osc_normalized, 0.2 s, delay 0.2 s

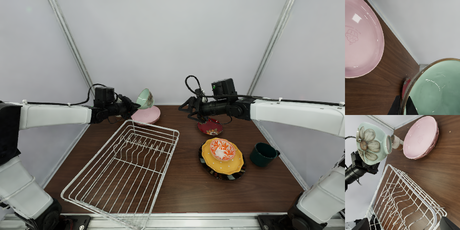R 363 -56 228, 38 80 -46, 28 -57 -77, 78. L 470 190 186, 72 -58 -39, 15 -41 90, 6. Camera -87 6 582, 77 0 -63, 0 -100 0

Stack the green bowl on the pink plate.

[-0.011, -0.128, -0.030, -0.094, 0.055, -0.055, -0.71, 0.070, 0.019, -0.031, 0.125, 0.017, 0.007, 1.00]
